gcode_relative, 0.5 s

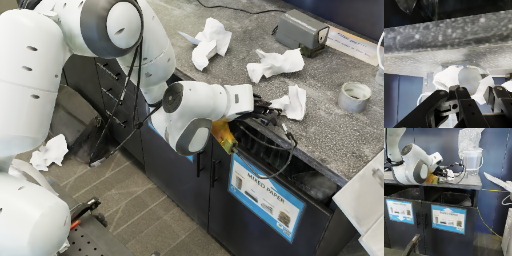R 708 -52 37, 84 -28 -46, 32 95 0, 24. Camera -28 -452 752, 51 50 -70, 70 -72 0

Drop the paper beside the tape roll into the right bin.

G91 G1 X-0.3 Y0.1 Z-0.4 A-0.2 B0.3 C0.1 S0.1
